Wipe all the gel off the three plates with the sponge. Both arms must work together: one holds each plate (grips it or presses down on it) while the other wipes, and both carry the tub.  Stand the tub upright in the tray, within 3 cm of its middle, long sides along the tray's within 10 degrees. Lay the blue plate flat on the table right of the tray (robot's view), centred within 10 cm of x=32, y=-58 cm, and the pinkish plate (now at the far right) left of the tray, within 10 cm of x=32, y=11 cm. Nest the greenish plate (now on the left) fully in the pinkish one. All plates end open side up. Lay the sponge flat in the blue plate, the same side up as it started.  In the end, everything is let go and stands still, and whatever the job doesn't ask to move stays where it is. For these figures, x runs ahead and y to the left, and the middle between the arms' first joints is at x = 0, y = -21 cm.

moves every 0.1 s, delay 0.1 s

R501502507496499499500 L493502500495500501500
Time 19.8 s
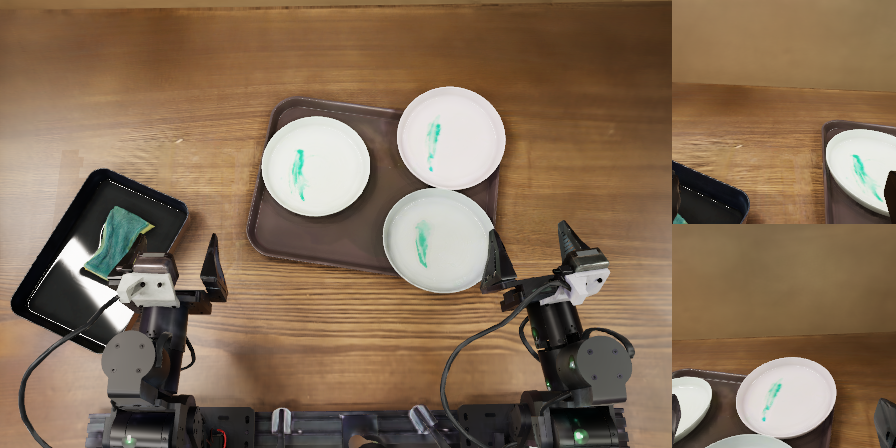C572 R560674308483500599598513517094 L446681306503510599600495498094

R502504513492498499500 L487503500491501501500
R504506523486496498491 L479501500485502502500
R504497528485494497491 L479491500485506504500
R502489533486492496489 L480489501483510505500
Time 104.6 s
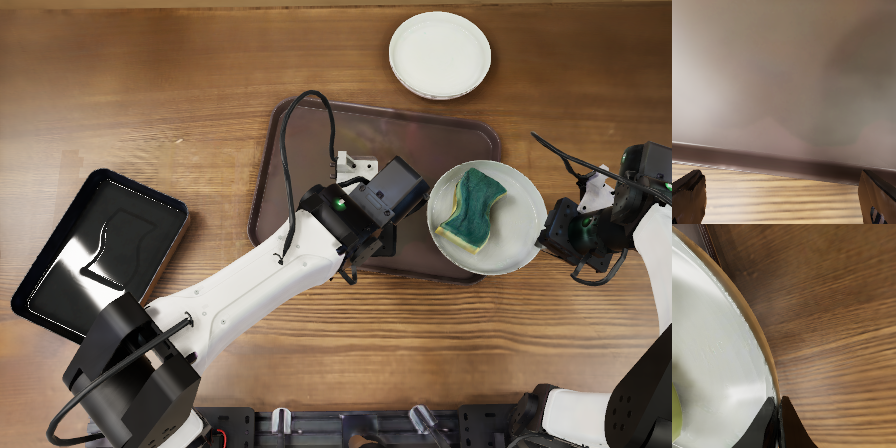C572 R576707312470594515585533458003 L505698314503594535600497499068

R543500508501502500499 L453492495502487498500
R531499507 L464490498503489498500
R532500507502500499499 L464491497503490498500
R535500507501501499499 L461494495502489499500
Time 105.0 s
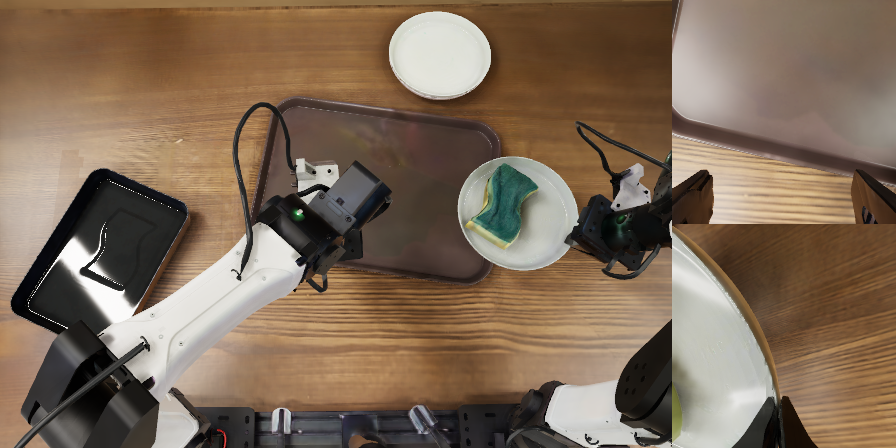C572 R588708313471594516583533455003 L494697312501593535599496510064

R544501508501503499499 L453494493502487499500
R534501506 L464493495502490499500
R534502505501501500499 L463494494502490499494
R536502505500501500499 L459496493502490500494
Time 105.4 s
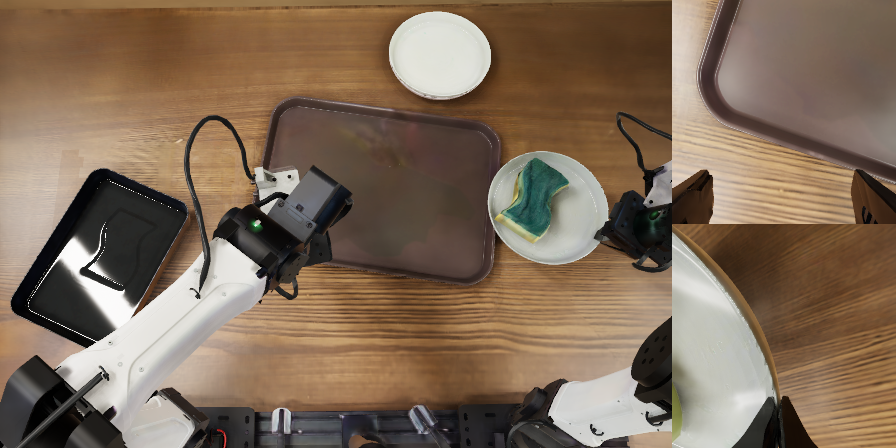C572 R599708315473595517582532453003 L482697310498593536598494520062

R544504506501503500499 L453496490501488500500
R533503505 L465495493501491500500
R521513502500501500499 L466496493501492499500
R512523501498500501499 L461498491501491500500
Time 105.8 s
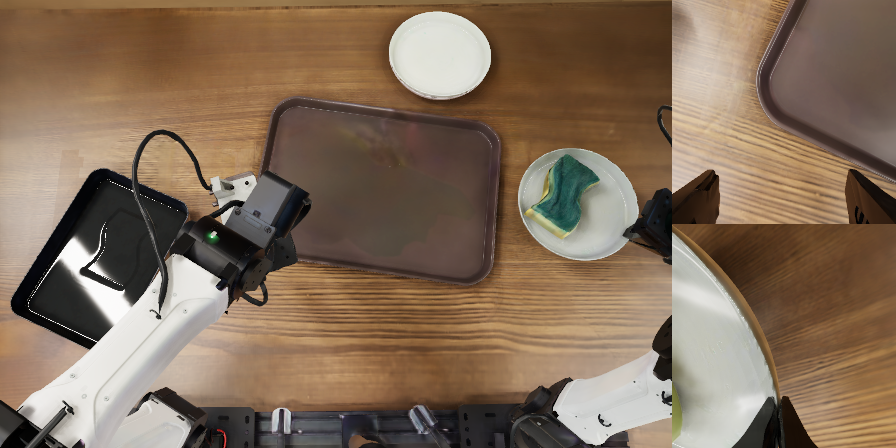C572 R611709317473595518580532450003 L470696307494593536595494531058

R511532500497500502499 L454498488500490500500
R509526499498501502499 L468497490500494499500
R505521497 L469498490500495499493
R502519497499501502499 L466500489500494499493
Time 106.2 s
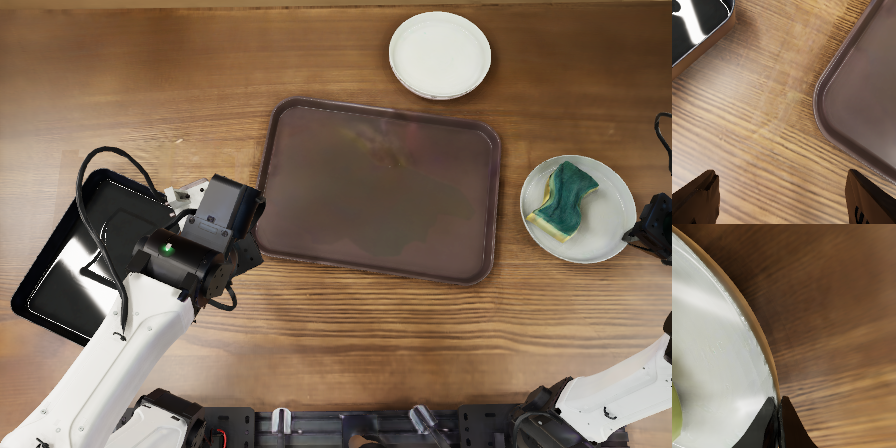C572 R614716318473595517580532450003 L458696305489593536590494543056

R499524495498500503499 L458500486500492499500
R496523492497500504499 L471499489500496499500
R495517492497501504499 L471500489499497499500
R497510493498501503499 L468500488499496498500
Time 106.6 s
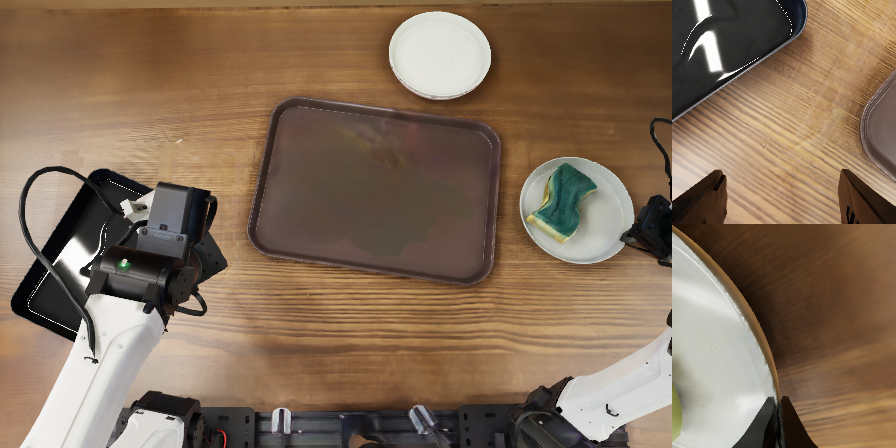C572 R614720318473595517581532450003 L446696302486593535585493552051

R497509494498501503499 L461501486499493498500
R497509494498501503499 L473499489500497499500
R497509494498501503499 L474500489500498499494
R497507495 L469501488500496498494
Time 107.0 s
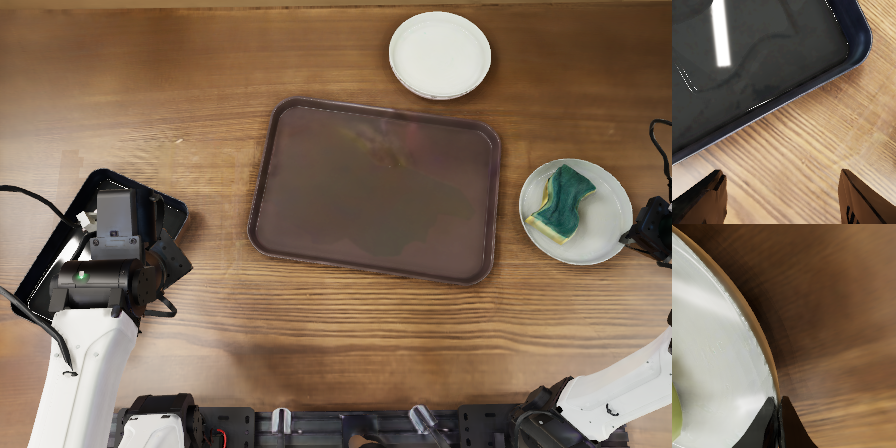C572 R614721318472595516580532450003 L434696300483593533579493561050

R498504497 L462501486500494498500
R499501499 L475500490
L475499492500499499500
L471499492501497499500
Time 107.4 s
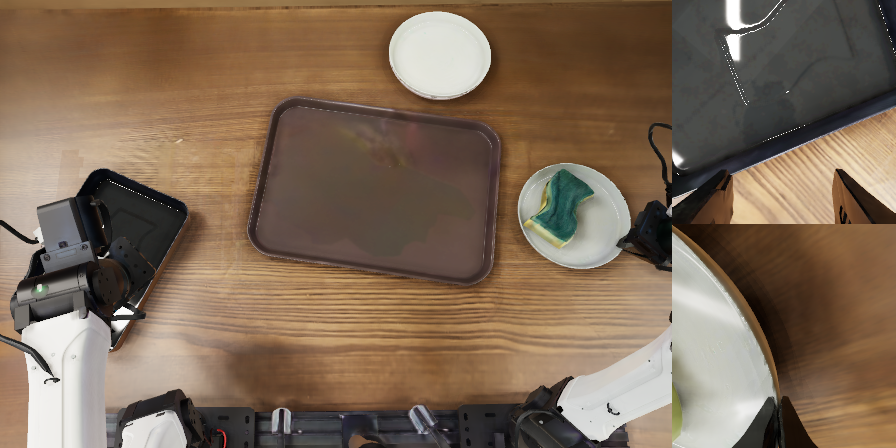C572 R614722316471595515580532449003 L423696296481594530572493569046

L462499491501494499500
L473497495502497499500
L472496497502498499493
L467493498504497500493
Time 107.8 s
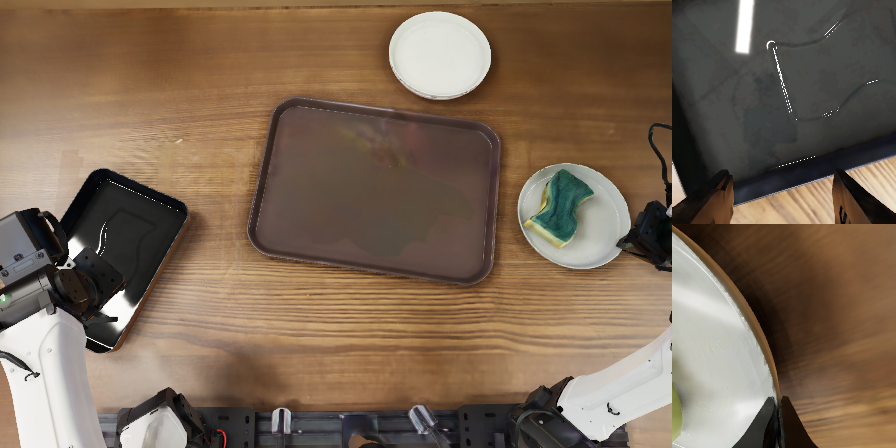C572 R614723316471594515580533449003 L412698291480595525565494576044

L458491497504494501500
L469488500504497501500
L468488500504497501500
L463488499504495501500
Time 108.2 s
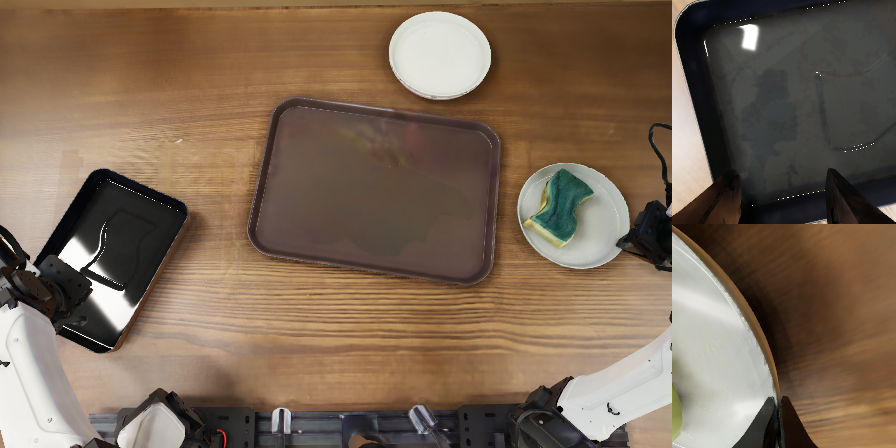C572 R614723316471594516579533449003 L402699288479595523557493582039

L455489497504493502500
L466489499504496502500
L468492499504496502494
L468495499504496501494
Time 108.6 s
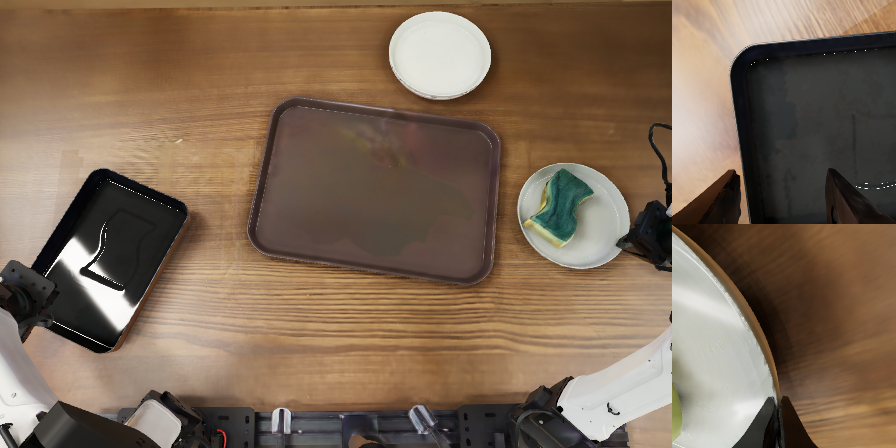C572 R614723316471594516579533449003 L391699286478595520549493587038

L466496499503495501500
L470496499503496501500
L476493501504498502500
L483495502503500502500
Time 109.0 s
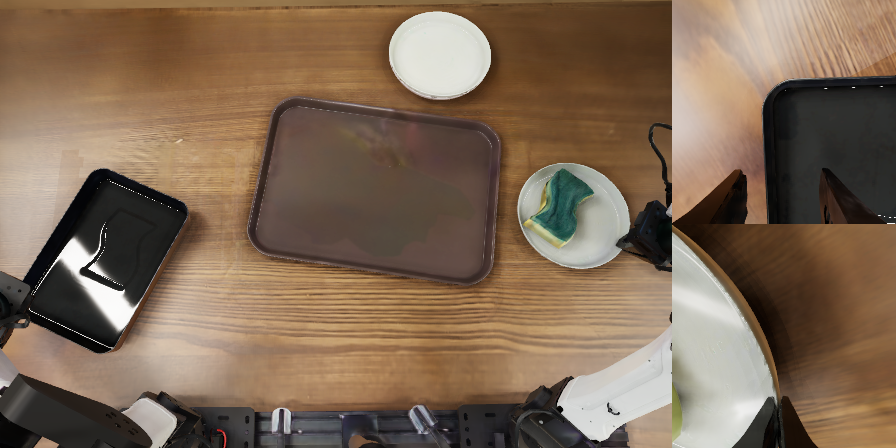C572 R614723316471594516579533449003 L383702284478596518543493590034

L488498504503501501500
L490500504503501501500
L491500504503501501500
L492500503
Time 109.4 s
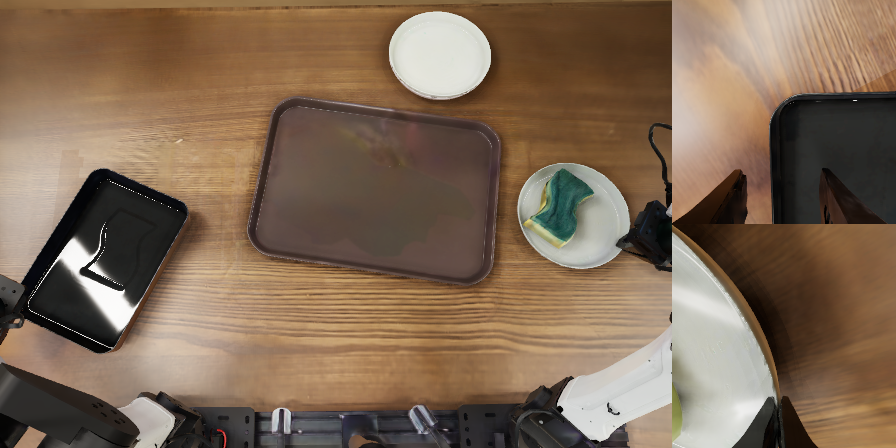C572 R614723316471594516579533449003 L381704285478596518542493590034

L494502502502501499500
L495504501
L496502501
L496499501
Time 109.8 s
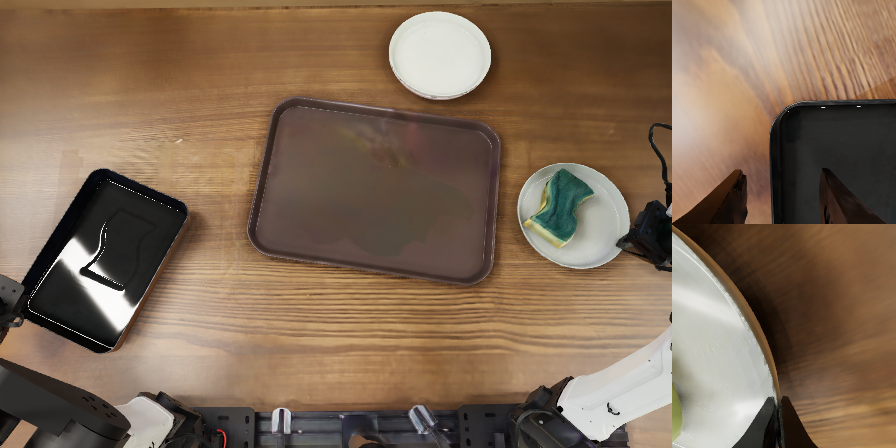C572 R614723316471594516579533449003 L380706285479596518542493590034

L497498500
L497498500
L498498500
L498498500
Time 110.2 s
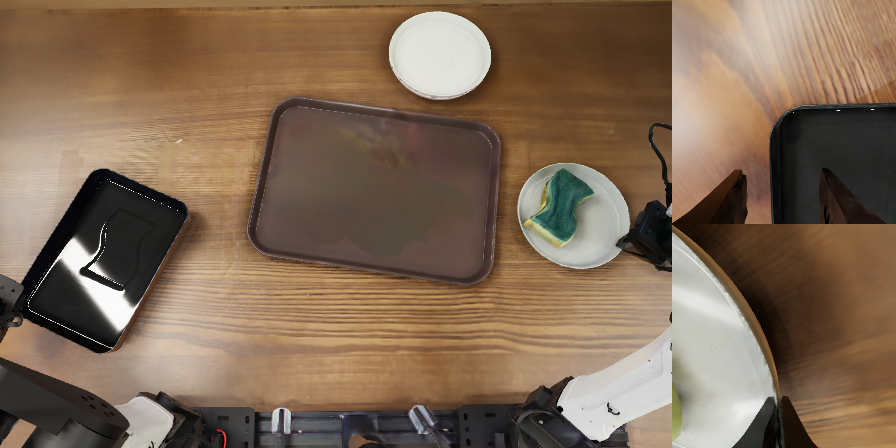C572 R614723316471594516579533449003 L379706285479596518542493590034

L498498501
L499498501
hold
hold
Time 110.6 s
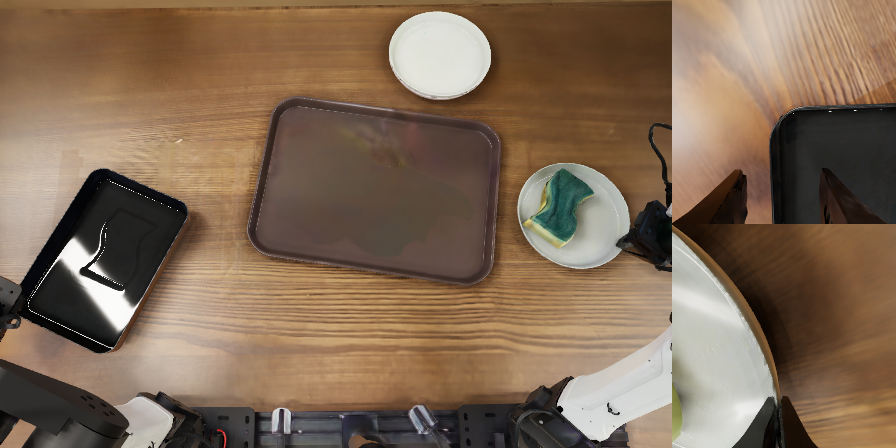C572 R614723316471594516579533449003 L379706285479596520543491590034

hold
hold
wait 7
R500500500500500500523
R500500500500500500523
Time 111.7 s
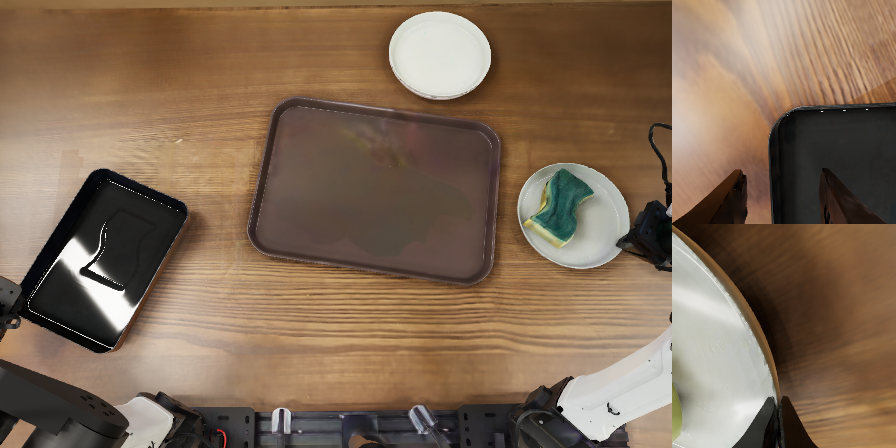C572 R614722317471594516579533449006 L379706285479596520543491590034

R500501500500500499515
hold
hold
hold
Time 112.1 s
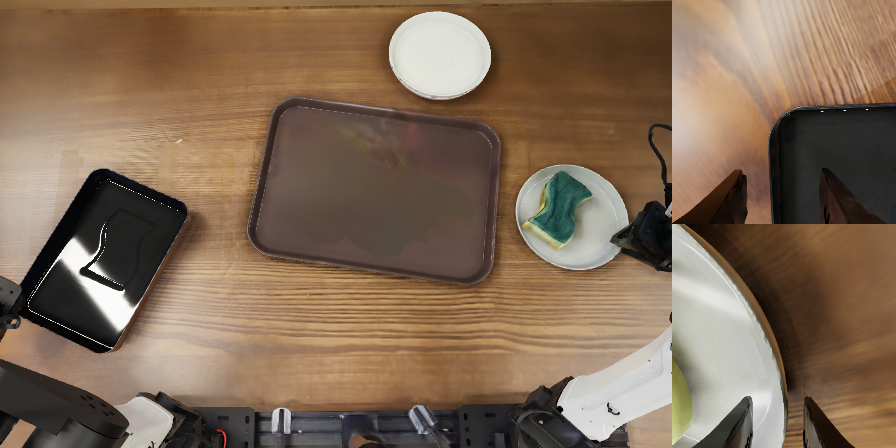C572 R613723317470594516579534449024 L379706285479596520543491590034

R504488501503500496500
R507476503506500493500
R509456503508500492500
R511440504509500490500
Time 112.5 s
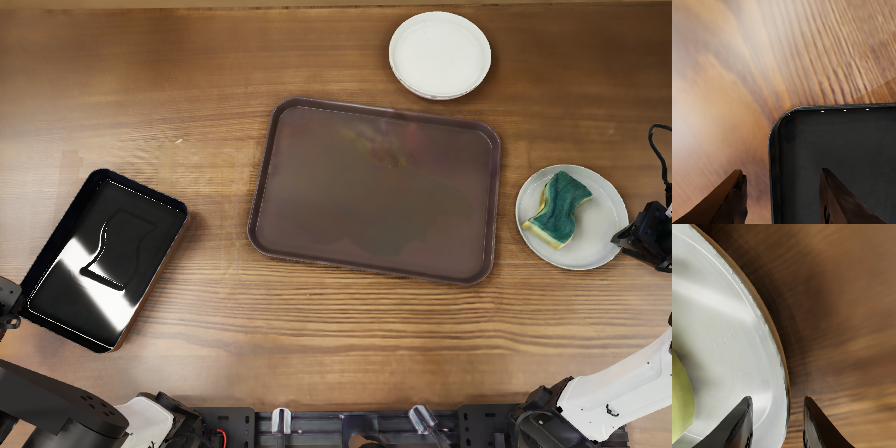C572 R614720317472594518580533450024 L379706285479596520543491590034

R499439504509498491500
R490441509511497490500
R476458510510495492500
R463474510509494494500
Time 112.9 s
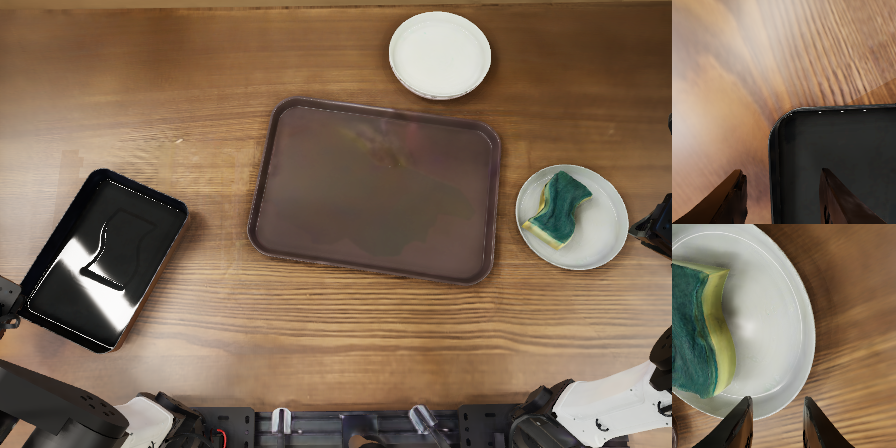C572 R612704316478594525583531453024 L379706285479596520543491590034

R454490506506494498500
R467495503504497500500
R467494504504498500505
R464493505505497499505
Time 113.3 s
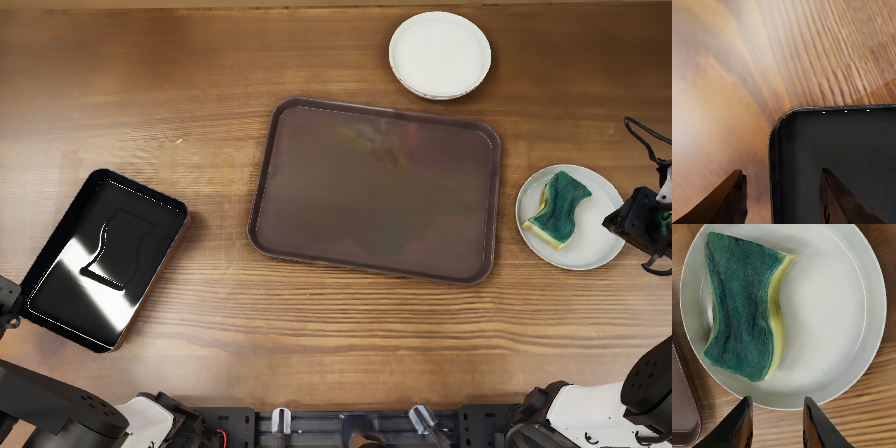C572 R601702317480594529587531461025 L379706285479596520543491590034

R454492505506495499500
R468492504505498499500
R468493504504498499500
R464495504505498499500
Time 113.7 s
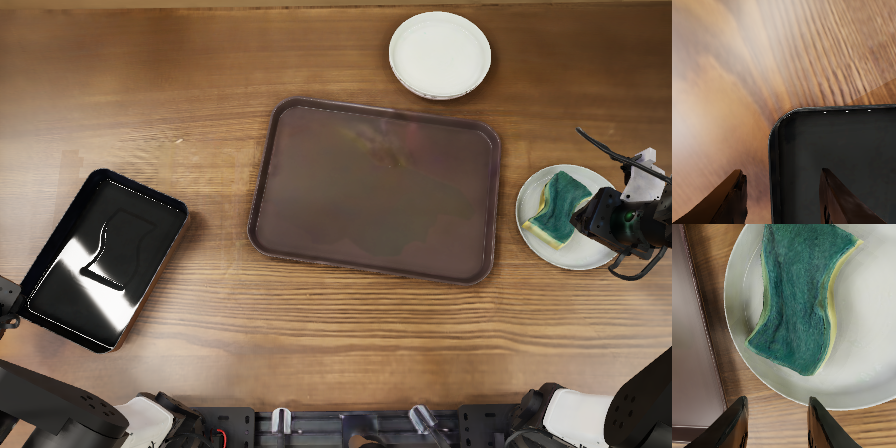C572 R589701319479592532589531468029 L379706285479596520543491590034

R456495504505496498500
R470494502504499498500
R472495502503500498500
R468496502504499498500
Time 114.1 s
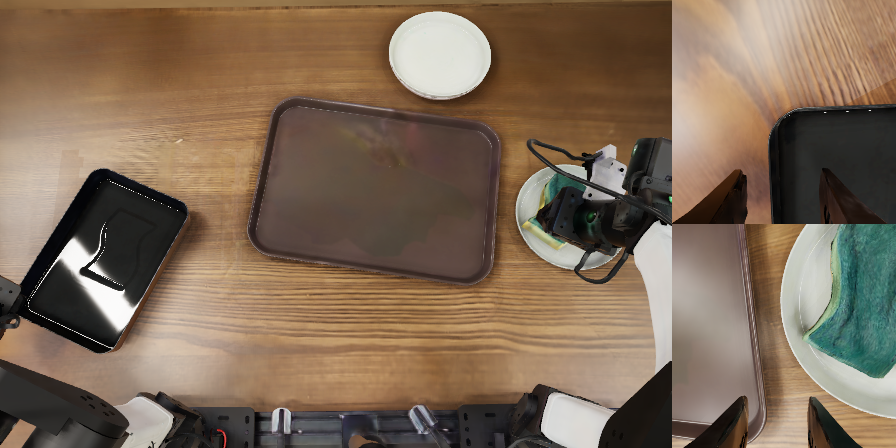C572 R576701320477591535591533475029 L379706285479596520543491590034

R459496502505498498500
R472496501504500498500
R474496501503501498505
R470497502504500497505
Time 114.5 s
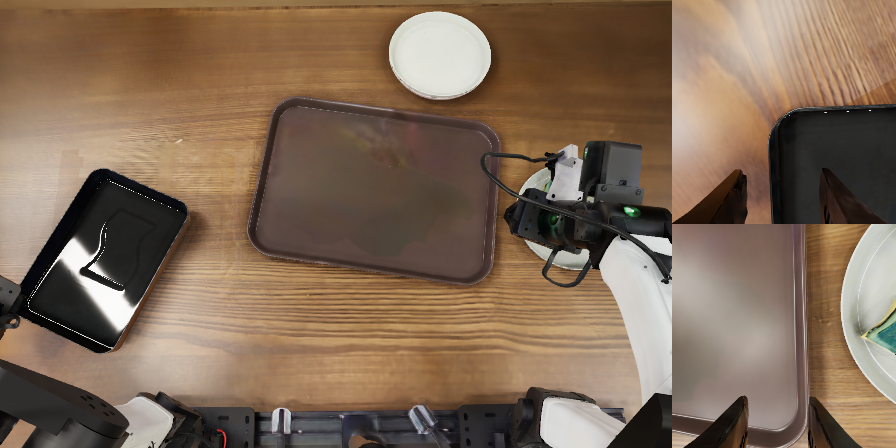C572 R565700320476589538593533481030 L379706285479596520543491590034

R461496503505498497500
R474496502504500497500
R475496502504501497500
R471496503505500497500
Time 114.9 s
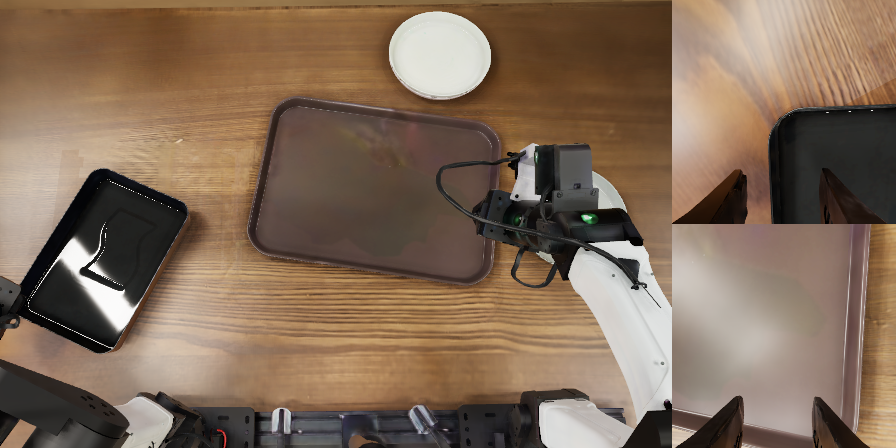C572 R553701321475588540594532488033 L379705285479596520543491590034

R462495503506499497500
R475496502504501498500
R476498502504501497500
R471499504504500497500
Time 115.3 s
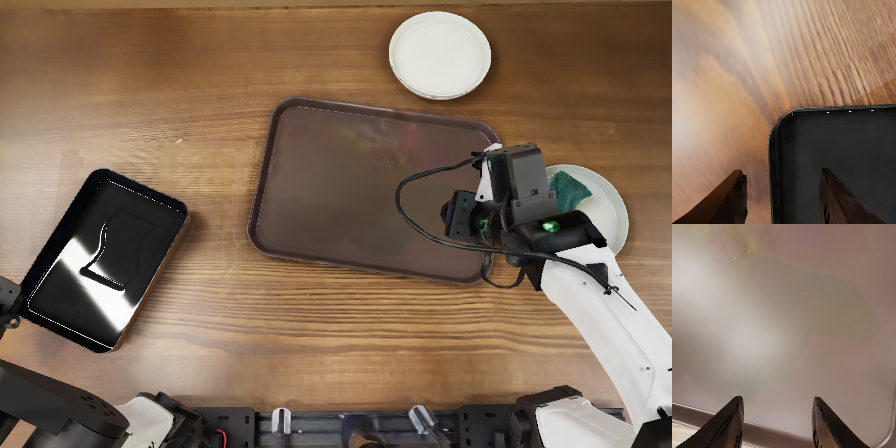C572 R541700322474586543595532494033 L379705285479596520543491590034

R462500504505498497500
R475499504503501497500
R474496507505501497506
R468492510507501497506
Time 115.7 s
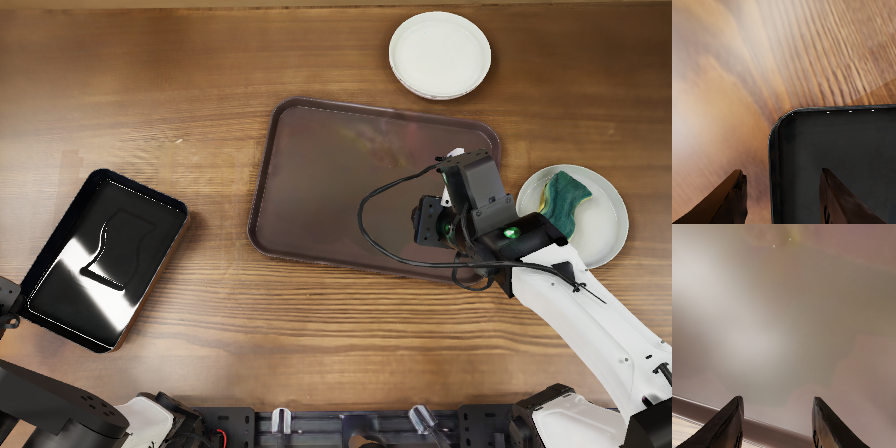C572 R531702321473586543596530500034 L379705285479596520543491590034

R458490511508499498500
R470486513508501499500
R470485514508501499500
R465485515509500499500
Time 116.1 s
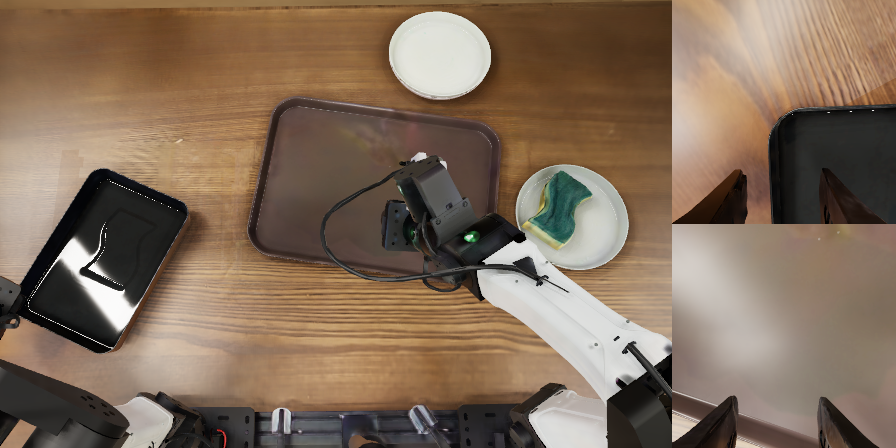C572 R520703321474586544596527505038 L379705285479596520543491590034

R455485514510498500500
R468486512508500500500
R468486512508500500500
R463485514509499500500
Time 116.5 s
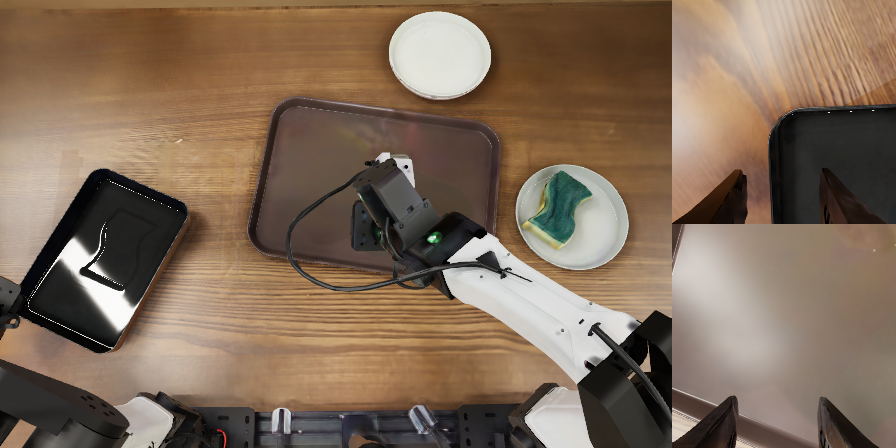C572 R509703322473584547596525511038 L379705285479596520543491590034

R453485513509497500500
R466485511508499500500
R465485511508500500506
R461484512509499500506
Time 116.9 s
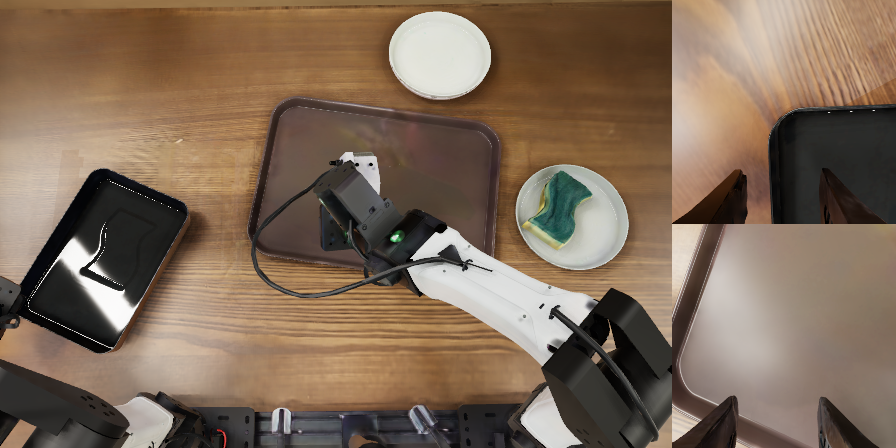C572 R498704323471583548596523517040 L379705285479596520543491590034

R452485512510497500500
R465486510508499500500
R465486510508499500500
R461485511509499500500
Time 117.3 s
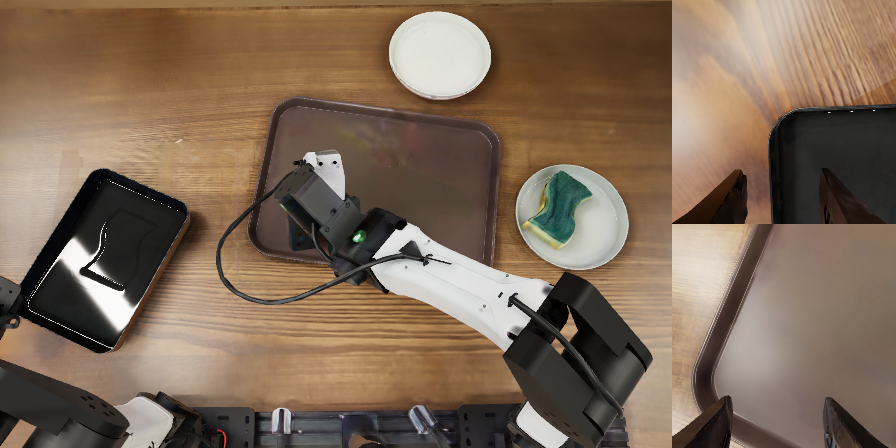C572 R487703324470581551595521523044 L379705285479596520543491590034

R452486510509497500500
R465488507508498500500
R465487508508498500500
R461486509509498500500
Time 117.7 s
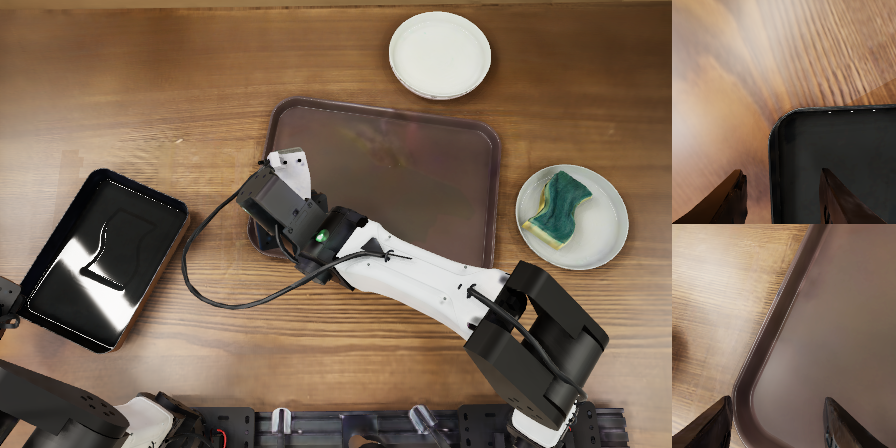C572 R475703325468579553594520527044 L379705285479596520543491590034

R451486509510496500500
R464488505508497499500
R465489506508497498506
R462487507508497498506
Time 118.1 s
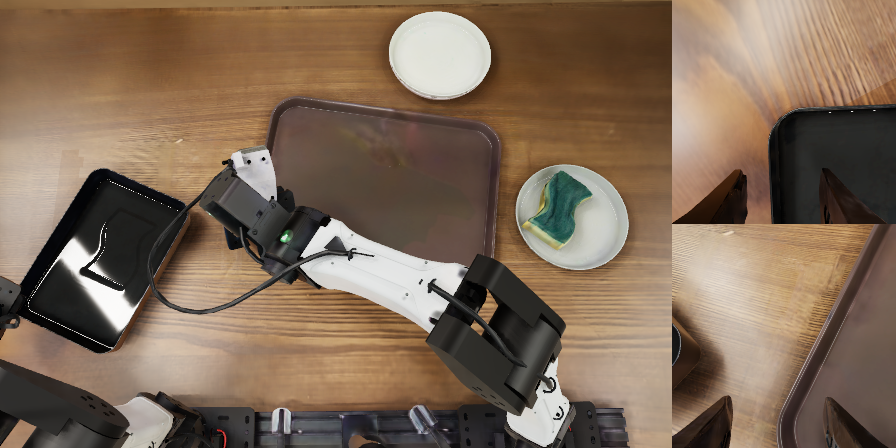C572 R463703326466576555593518532045 L379705285479596520543491590034

R453488507509495499500
R465489504508496499500
R466492504507497498500
R467493505506499498500
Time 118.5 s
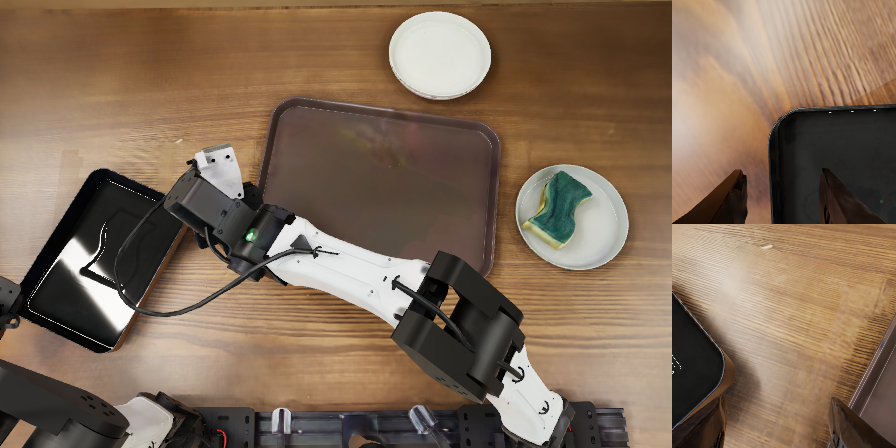C572 R452703328464575556591516538049 L379705285479596520543491590034

R464494505506499499500
R468496502505499499500
R474493502505499499500
R479493502505500499500
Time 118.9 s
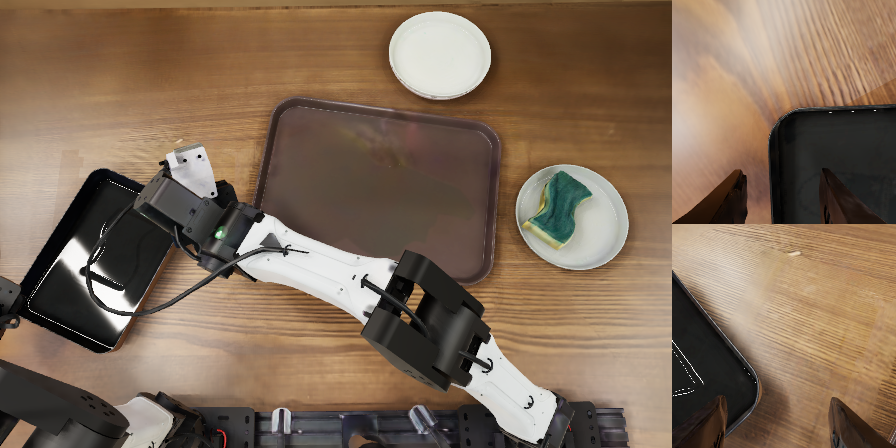C572 R443705329464575556591513540049 L379705285479596520543491590034

R481492502505500500500
R483493502504501500500
R485495501504501499500
R485494501504501500500
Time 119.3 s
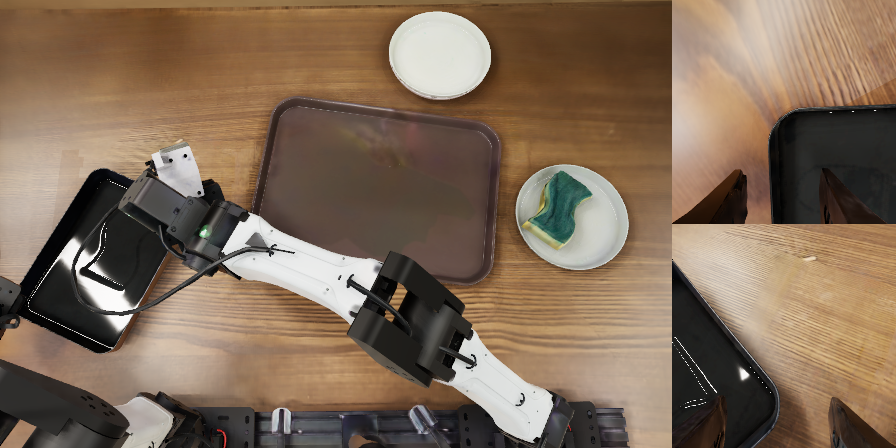C572 R439706329465575556590512541049 L379705285479596520543491590034

R485494500504501500500
R485494500504500500500
R488493500504501500500
R491493500504501500500
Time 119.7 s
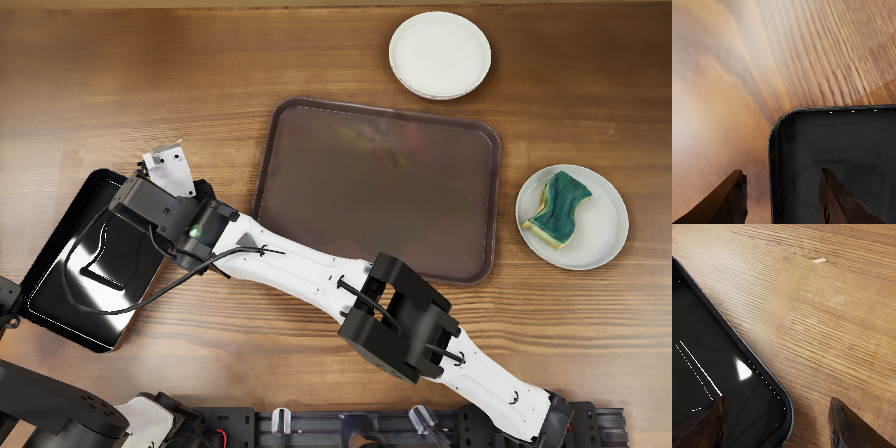C572 R436707329465575556590511542049 L379705285479596520543491590034

R493492500504501501500
R493491500504501501500
R494491499503501501500
R493491499504501501500
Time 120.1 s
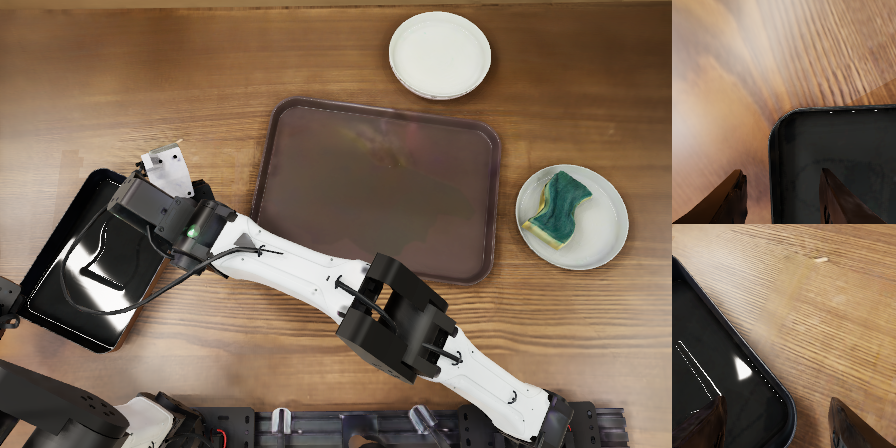C572 R435707329465575557590510542049 L379705285479596520543491590034

R495493499503501500500
R497496500
hold
hold
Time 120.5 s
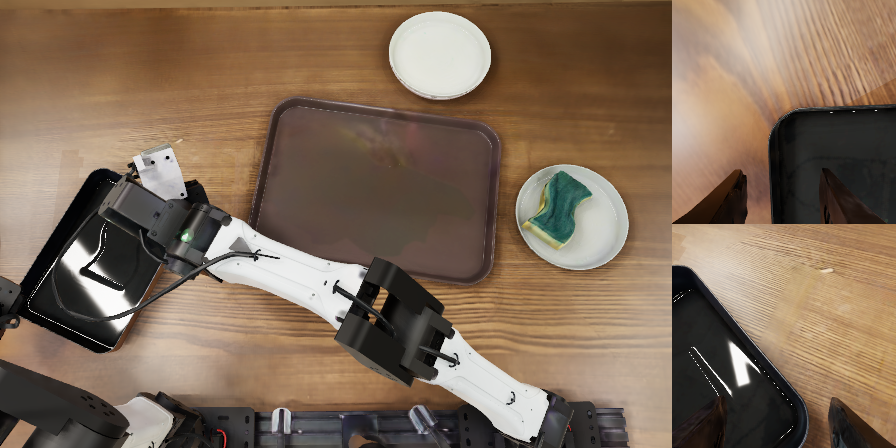C572 R434705329465573559590510541049 L379705285479596520543491590034

hold
hold
hold
hold
